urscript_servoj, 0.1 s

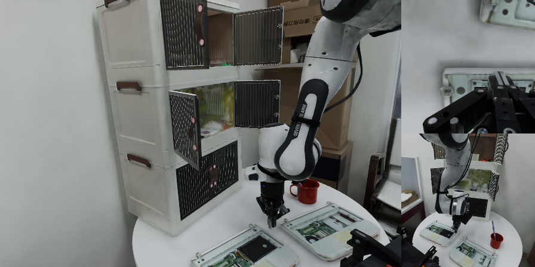R joints -23 59 10 -114 -42 168 -68, 501 -50 58, -2 4 -100, -100 -2 2, 0. Camera 18 501 580, 82 -50 -26, -53 -84 -6
servoj([-0.4037, 1.0364, 0.1728, -1.9965, -0.7266, 2.9350, -1.1812])
rq_move(254)

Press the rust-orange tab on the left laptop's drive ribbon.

servoj([-0.3337, 1.0899, 0.1139, -1.9545, -0.7443, 2.9782, -1.1377])
